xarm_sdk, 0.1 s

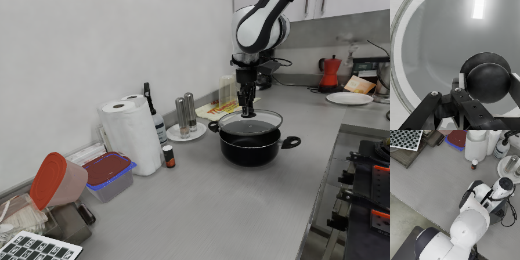R 549 -52 198, -7 1 -100, -11 99 2, 47. Camera 238 591 484, 61 -65 -44, -76 -64 -11
arm.set_servo_cartesian([548.5, -51.9, 198.5, 178.9, -3.6, -173.9])
arm.set_gripper_position(478)

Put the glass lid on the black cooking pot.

arm.set_servo_cartesian([547.0, -52.8, 196.5, 178.9, -3.7, -173.9])
arm.set_gripper_position(75)
